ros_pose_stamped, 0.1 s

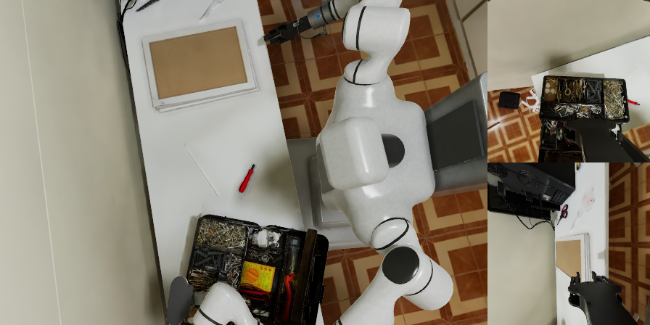R 125 -454 90, 85 8 -53, -52 -5 -85, 37. L 349 255 203, 0 0 -100, -25 -97 0, 37. Camera 277 112 1301, -2 -15 -99, -99 12 0
right_pose: {position: {x: 0.1252, y: -0.4545, z: 0.0904}, orientation: {x: -0.647, y: 0.587, z: -0.328, w: 0.358}}
right_gripper: {position: 0.0366}
left_pose: {position: {x: 0.3486, y: 0.2554, z: 0.2033}, orientation: {x: -0.992, y: 0.125, z: -0.001, w: 0.000}}
left_gripper: {position: 0.0365}

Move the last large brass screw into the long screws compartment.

right_pose: {position: {x: 0.1252, y: -0.4545, z: 0.0905}, orientation: {x: -0.647, y: 0.587, z: -0.328, w: 0.359}}
right_gripper: {position: 0.0372}
left_pose: {position: {x: 0.3348, y: 0.2564, z: 0.2082}, orientation: {x: -0.992, y: 0.126, z: -0.001, w: -0.001}}
left_gripper: {position: 0.0369}
